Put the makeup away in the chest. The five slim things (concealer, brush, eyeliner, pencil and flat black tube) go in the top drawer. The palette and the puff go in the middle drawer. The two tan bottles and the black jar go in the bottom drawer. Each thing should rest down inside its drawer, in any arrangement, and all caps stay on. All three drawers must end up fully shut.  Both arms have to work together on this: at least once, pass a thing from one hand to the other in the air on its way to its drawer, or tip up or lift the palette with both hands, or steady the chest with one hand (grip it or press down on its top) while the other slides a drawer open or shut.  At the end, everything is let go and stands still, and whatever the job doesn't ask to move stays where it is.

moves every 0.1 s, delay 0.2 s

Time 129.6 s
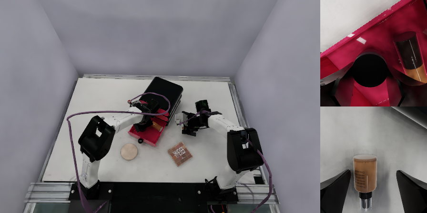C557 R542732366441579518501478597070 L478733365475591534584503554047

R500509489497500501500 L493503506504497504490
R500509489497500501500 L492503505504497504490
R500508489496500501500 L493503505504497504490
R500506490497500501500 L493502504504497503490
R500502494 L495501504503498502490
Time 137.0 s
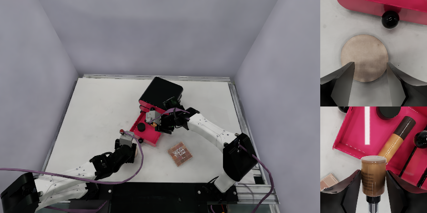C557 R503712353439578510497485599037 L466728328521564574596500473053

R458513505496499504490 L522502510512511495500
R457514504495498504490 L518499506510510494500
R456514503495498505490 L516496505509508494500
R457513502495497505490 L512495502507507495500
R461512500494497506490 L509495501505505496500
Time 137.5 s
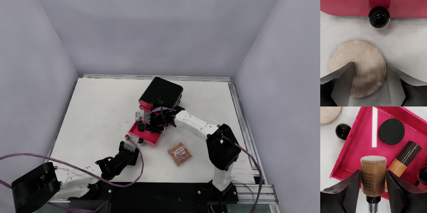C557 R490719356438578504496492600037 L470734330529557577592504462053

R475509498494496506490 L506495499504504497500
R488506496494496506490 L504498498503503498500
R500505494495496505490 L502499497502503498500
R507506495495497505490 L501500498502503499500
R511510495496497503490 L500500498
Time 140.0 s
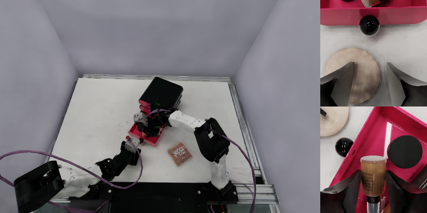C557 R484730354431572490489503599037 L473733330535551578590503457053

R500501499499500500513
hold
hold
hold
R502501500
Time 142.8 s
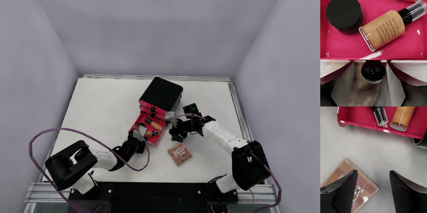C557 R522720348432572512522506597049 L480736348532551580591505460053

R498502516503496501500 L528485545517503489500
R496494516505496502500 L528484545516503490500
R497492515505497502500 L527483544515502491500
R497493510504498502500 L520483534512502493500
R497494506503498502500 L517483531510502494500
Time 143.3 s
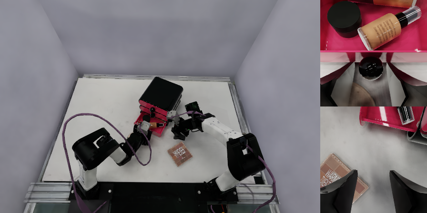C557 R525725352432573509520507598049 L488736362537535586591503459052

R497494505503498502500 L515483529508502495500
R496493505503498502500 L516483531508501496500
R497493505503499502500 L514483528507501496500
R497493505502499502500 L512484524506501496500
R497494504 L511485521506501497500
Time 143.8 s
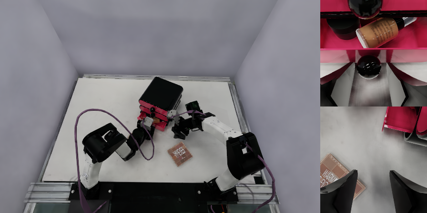C557 R525725353432573509519506598049 L493736371539529588591503459052

R497494504 L510485521505501497500
R499497502 L510486520505500497500
L509486519504500497500
L509486519504500497500
L508487518504500498500
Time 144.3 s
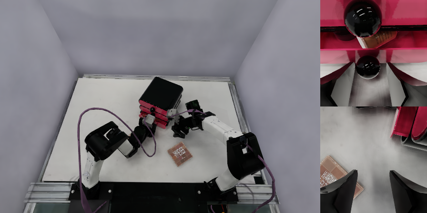C557 R524723354430571510518505598049 L495735374540527588591502458052

L507487517504500498500
L506487515504501498500
L505487513504501497500
L504487512504501497500
L504487512504500497500
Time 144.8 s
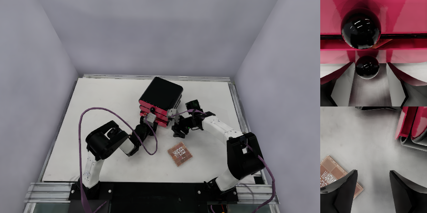C557 R524723354430571510518505598049 L496735376539527588591502458052

L504487512504500497500
L504488511504500498500
L503490508503500498500
L502494504
L501497501
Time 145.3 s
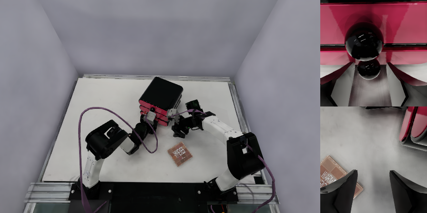C557 R524723354430571510518504598049 L496733379540525588591502458052

L501497500
L501497500
L501498500
L501498500
L501498500
L501498500
L501498500
L501498500
L501498500
L501498500
L501498500
L501498500
L500498501
L500498501
L500498501
L501498500
L495494490
L490490479
L482478469
L476469461
L478461458
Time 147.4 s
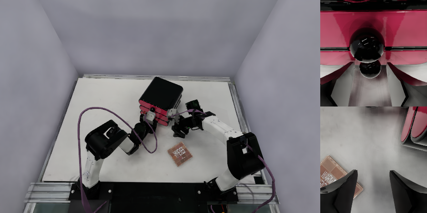C557 R524723355430571510518504598049 L494730376541523589591501458052

L479464456497499503500
L485488467494498506500
L490512479491497508500
L496533499489497510500
L499541512488497511500
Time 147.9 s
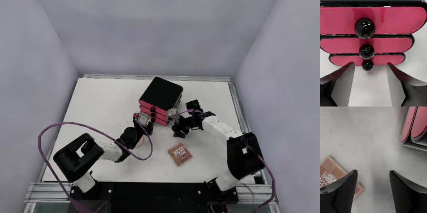C557 R524723354430571510518505598049 L492707366544510589590498456052

L499534513490497509500
L501524515492498507500
L498519514493498506500
L499519515493498506500
L500521513492499506500
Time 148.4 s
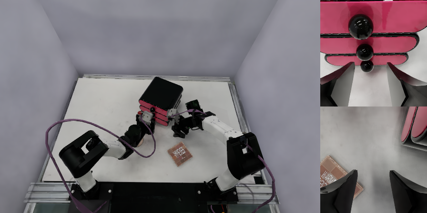C557 R524723354430571510518505598049 L495712370542515589590500457052

L499523507492500507500
L498523505492500507500
L498522504492500506500
L498522505492500506500
L498521503493500506500
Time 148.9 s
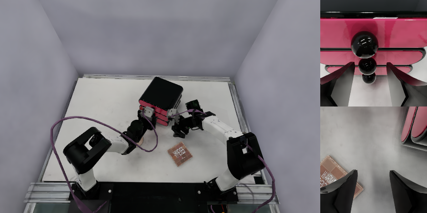C557 R524723354430571510518505598049 L496711376541515590591500458052

L498522502493500506500
L498522502493500506500
L497521502493500506500
L497520501493500506500
L496520499493500506500
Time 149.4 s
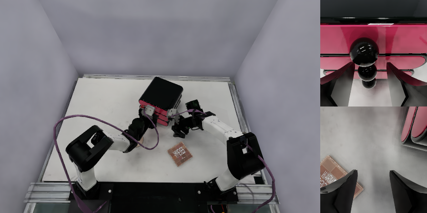C557 R524723354430571510518505598049 L497712378542515590591499458052

L496520498493500506500
L495520498493500506500
L495520498493500506500
L495519498493500506500
L496516498494500505500
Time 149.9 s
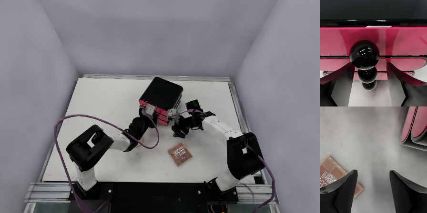C557 R524723354430571510518505598049 L497712379542516589591500458052

L498512497496500504500
L499507498498500502500
L500502499
hold
L500498500
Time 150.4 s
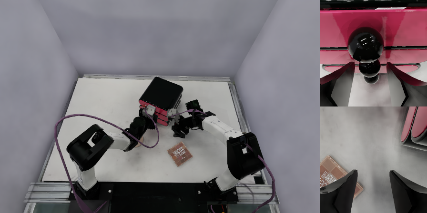C557 R524723354430571510518505598049 L496717378541524588591502458052

L500497500
L500497500
L500497500
L500498500
L500497500
L500498500
L500498500
L500498500
L499498501
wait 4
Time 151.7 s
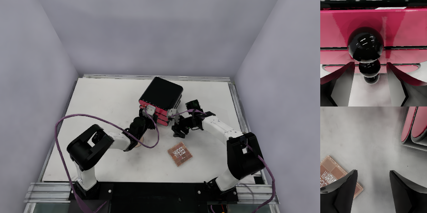C557 R524723354430571510518505598049 L496717378541523588591502458052

hold
hold
L500501499500500500460
L500501499500500500460
L500501499500500500460
L499501499499500500472
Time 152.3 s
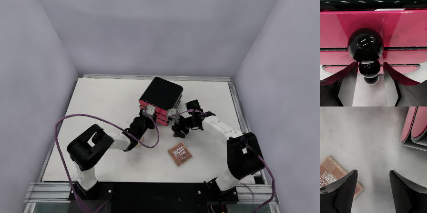C557 R524723354430571510518505598049 L496716378541523589591502458028

L499501499499500500472
L500501499499500500472
L500501498
L499501497
L493501487
L488502477498500501490
L483502467
L482502464497499502490
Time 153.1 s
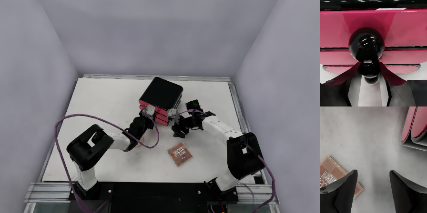C557 R524723354430571510518505598049 L496716377541523588591502458028

L483502464497499502490
L484502465497499501490
L484502464497499502490
L484502464497499502490
L484502464497499502490
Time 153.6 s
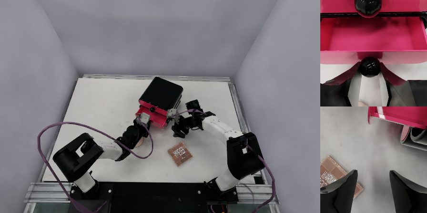C557 R524723354430571510518505598049 L489716365541525588591501458028

L485502466498499502490
L489502475
L491501479
L492501483498500501490
L491502482
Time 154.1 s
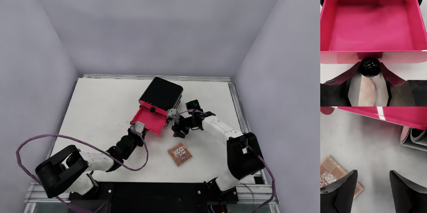C557 R524723354430571510518505598049 L483717352540527588591502458028

L492502484
L494501487
L496501489
L496501489499499501490
L496501488
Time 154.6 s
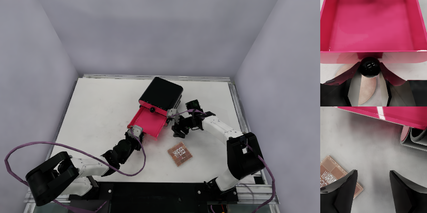C557 R524723354430571510518505598049 L481717348540528587591502458028

L497501491
L497501493
L497501494
L498501495499500501524
L498501496499500501524
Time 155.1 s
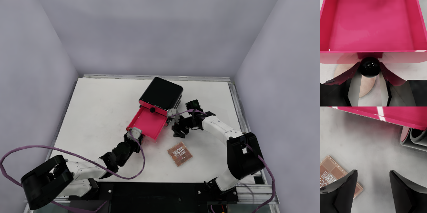C557 R524723354430571510518505598049 L480717345540529587591502458028

L499501497499500501524
L498504497
L498506497
L498505498
L498504498
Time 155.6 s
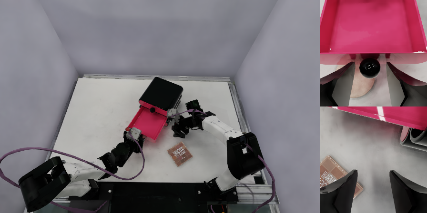C557 R524723354430571510518505598049 L480716344540528587591501458051

L499503499
hold
hold
hold
hold
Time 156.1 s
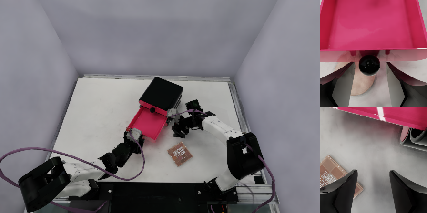C557 R524723354430571510518505598049 L480717344540530587591502458051

L493486487499502501500
L487471474498505501500
L478469470497509502500
L472479473495512504500
L469514486490513511500
L470538495487515514500
L476544500488519513506
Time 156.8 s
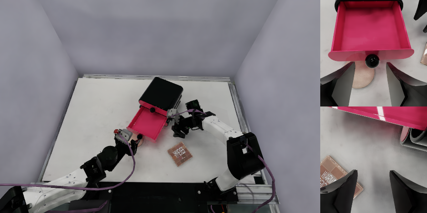C557 R524723354430571510518505598049 L473702337546522586589498454051

L481543500490522509506
L487538500492525506506
L492533501494526504500
L496524503498523501500
L500515505503520498500
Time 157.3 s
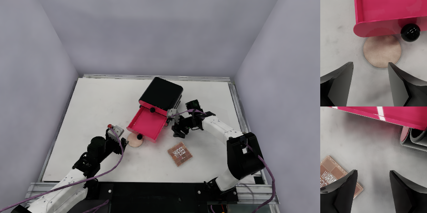C557 R524723354430571510518505598049 L458717341547542577585502447058

L502507506506517497500
L505498505508513497500
L505494507509511497500
L503495507508509497500
L500500507505507498500
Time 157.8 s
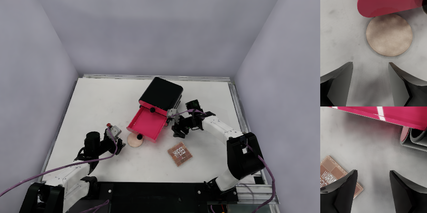C557 R524723354430571510518505598049 L454727343556547568577499436058

L499502506504506498500
L501500505504506498500
L501497506506506498500
L500498506505505498500
L501498504504505498500
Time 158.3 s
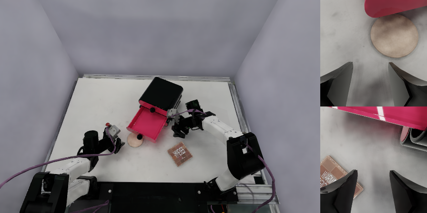C557 R524723354430571510518505598049 L452729345558546567576499435058

L502496503504505498500
L504495502504505498500
L504495501504505498500
L504495500503505498500
L504495500503505498500
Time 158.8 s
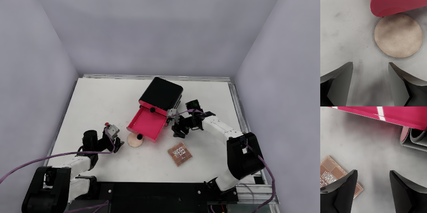C557 R524723354430571510518505598049 L451730346558545568576500435058

L504496500502504499500
L503497500502503499500
L502499500
hold
hold
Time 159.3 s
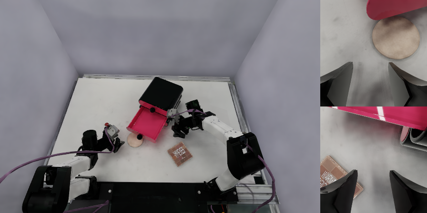C557 R524723354430571510518505598049 L452729346561543567573500432058

hold
hold
R494501488500508499500 L491491507499495500500
R488502476500515499500 L483480515499490500500
R490502477501516499500 L483480516499490500500
